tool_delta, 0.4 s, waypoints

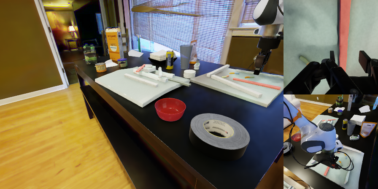R 587 251 680, 0 100 0, -78 0 -63, 46. Camera 337, -3 46 89, 100 6 0

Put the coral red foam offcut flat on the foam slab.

R502502565500500500500
